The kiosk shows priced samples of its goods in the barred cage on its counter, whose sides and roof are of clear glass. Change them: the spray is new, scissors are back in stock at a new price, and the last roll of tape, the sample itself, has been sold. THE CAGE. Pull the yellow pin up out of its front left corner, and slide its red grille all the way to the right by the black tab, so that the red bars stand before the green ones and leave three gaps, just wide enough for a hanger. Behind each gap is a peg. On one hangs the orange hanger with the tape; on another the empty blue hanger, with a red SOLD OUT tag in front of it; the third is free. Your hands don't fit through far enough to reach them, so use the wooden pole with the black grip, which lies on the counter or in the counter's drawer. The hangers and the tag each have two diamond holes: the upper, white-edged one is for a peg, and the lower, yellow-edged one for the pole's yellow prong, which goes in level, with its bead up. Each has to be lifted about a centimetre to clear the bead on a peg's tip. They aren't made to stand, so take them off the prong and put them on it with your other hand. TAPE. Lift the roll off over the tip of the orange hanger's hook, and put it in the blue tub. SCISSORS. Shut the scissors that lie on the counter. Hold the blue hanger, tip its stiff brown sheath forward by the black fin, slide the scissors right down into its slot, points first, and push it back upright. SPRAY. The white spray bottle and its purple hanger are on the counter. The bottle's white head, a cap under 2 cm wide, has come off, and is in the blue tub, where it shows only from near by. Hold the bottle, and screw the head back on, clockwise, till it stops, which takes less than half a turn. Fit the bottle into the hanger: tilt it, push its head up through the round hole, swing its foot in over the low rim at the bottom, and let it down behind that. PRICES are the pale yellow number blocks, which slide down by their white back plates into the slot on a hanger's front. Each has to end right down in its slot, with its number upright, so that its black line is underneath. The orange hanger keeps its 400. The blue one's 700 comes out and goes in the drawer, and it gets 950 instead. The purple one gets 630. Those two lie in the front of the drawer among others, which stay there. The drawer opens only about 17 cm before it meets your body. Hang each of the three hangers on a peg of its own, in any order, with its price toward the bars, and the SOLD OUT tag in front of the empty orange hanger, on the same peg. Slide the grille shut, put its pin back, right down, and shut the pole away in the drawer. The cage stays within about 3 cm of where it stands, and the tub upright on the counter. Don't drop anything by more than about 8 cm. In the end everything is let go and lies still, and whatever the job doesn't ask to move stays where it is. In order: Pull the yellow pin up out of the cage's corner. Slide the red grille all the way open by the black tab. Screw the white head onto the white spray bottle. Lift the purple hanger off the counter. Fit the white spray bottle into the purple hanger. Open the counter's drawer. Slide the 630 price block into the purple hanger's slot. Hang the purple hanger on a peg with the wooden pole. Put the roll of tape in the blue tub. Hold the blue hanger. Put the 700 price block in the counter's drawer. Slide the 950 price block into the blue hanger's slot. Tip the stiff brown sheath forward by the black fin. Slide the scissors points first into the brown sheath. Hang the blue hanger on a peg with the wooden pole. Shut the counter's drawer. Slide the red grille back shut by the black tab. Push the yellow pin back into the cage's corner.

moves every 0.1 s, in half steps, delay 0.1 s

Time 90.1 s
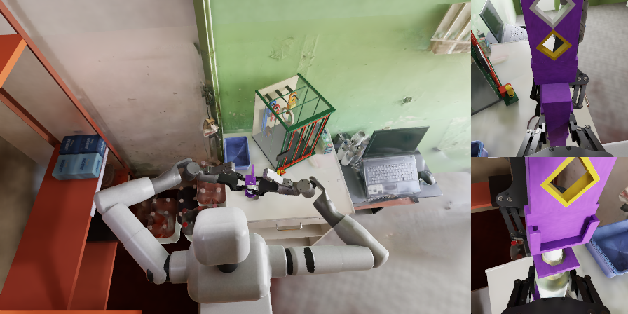C559 R511768375414543528527492596040e617741293 L510762373591542498498501400030e387708330

R499500496490502508490
R499502496489500506490
R499506498494500502490
R498506501
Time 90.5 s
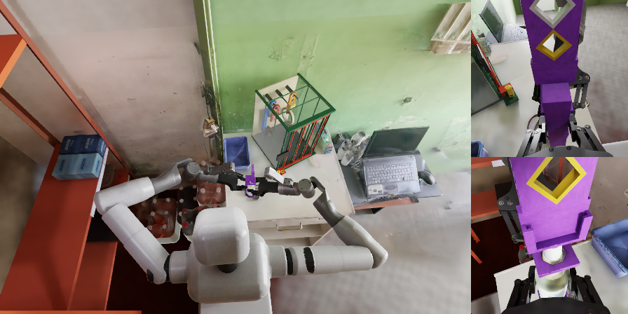C559 R511768374413541526528499596040e617742293 L510762373591542498498501400030e387708330

R500508500
R500508500
R500510500
R500508500
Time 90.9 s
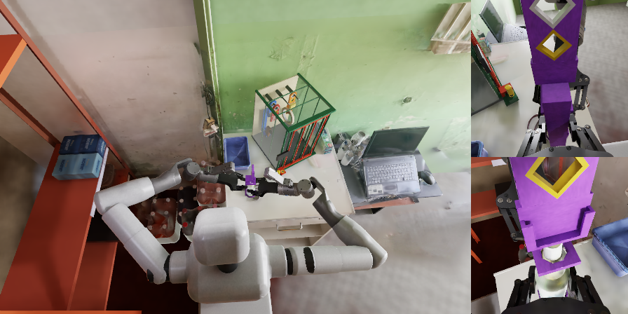C559 R511769374413541526528498596040e617743293 L510762373591542498498501400030e387708330

R501506502
R501504502
hold
hold
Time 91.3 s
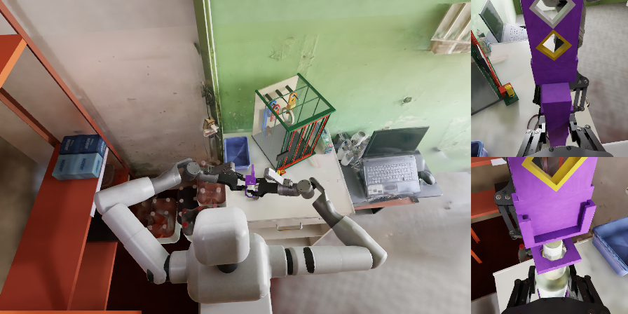C559 R511770374413541526528499596040e617743293 L510762373591542498498501400030e387708330

hold
R500500500500500500527
R500500500500500500527
R500500500500500500524
R500500500500500500507
hold
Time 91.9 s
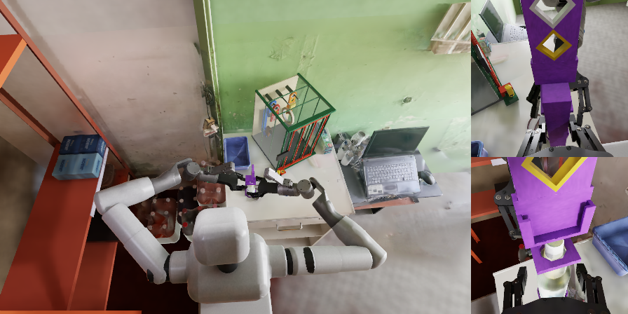C559 R511770374413541526528499596066e617743293 L510762373591542498498501400030e387708330

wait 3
R508496497
R515494495
R519496494
R513500494
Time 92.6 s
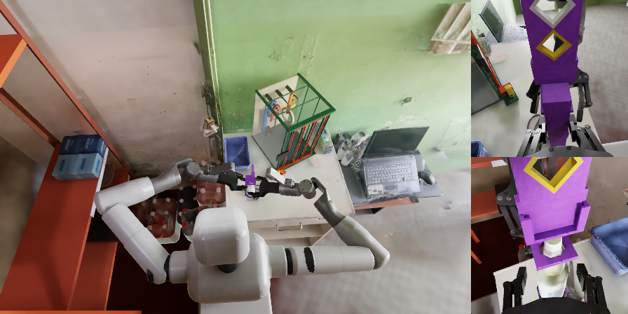C559 R513768374413541526528498596067e618739292 L510762373591542498498501400030e387708330

R511500496
R511496496
R513498496
R513500496
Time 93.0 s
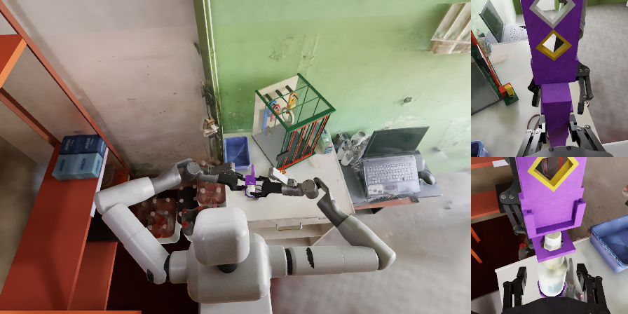C559 R515767373413541526528498596067e619735290 L510762373591542498498501400030e387708330

R511500494
R509500497
R508498497
R506498498
